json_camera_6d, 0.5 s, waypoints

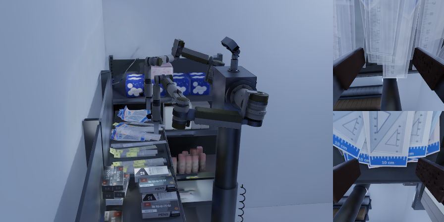R -122 -36 2199, -2 94 35, -11 -35 93, 83. L -59 107 1952, -1 94 35, -1 -35 94, 73. Camera 793, 0 -94 -34
{"right": {"position": [-0.122, -0.036, 2.199], "rotation": [-0.994, 0.024, -0.110, -0.111, -0.353, 0.929], "gripper": 0.083}, "left": {"position": [-0.059, 0.107, 1.952], "rotation": [-1.000, -0.006, -0.016, -0.013, -0.348, 0.937], "gripper": 0.073}}

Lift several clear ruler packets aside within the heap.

{"right": {"position": [-0.122, -0.036, 2.199], "rotation": [-0.994, 0.024, -0.110, -0.111, -0.353, 0.929], "gripper": 0.084}, "left": {"position": [-0.078, 0.108, 1.952], "rotation": [-1.000, -0.006, -0.010, -0.007, -0.343, 0.939], "gripper": 0.073}}
